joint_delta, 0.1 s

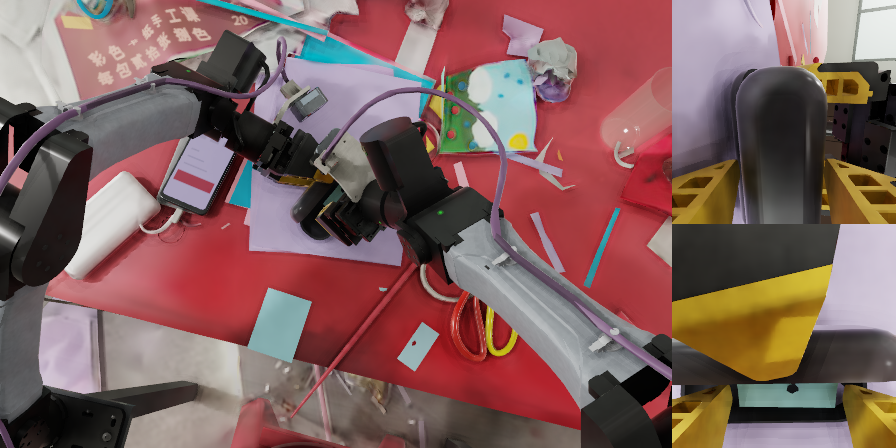R joints 42 124 86 -18 -12 -17, 372 32 43, 28 52 -81, 89 -46 2, 66. L joints -17 135 90 -33 71 -8, 385 69 51, -21 -93 -32, -15 -29 94, 50. Camera 147 9 736, 25 4 -97, 21 -98 2

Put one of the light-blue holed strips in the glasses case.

R507507492494501501509 L500500500500500500496
